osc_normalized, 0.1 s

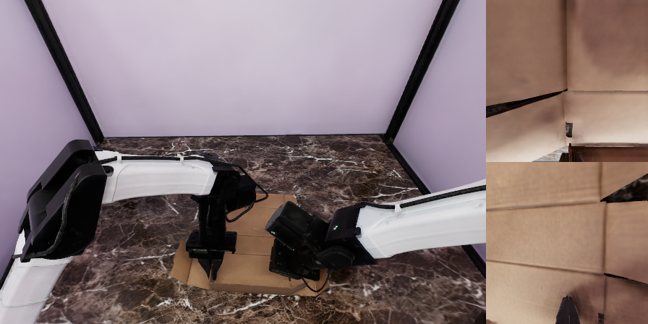R 202 -79 16, 32 30 -90, -11 -93 -35, 0. L 177 76 25, -44 4 -90, -7 -100 -1, 1. Camera -87 1 580, 76 0 -65, 0 -100 -1

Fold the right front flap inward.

[0.000, 0.000, 0.000, 0.000, 0.000, 0.000, 1.00, -0.008, 0.001, 0.006, -0.002, 0.012, 0.004, 0.65]
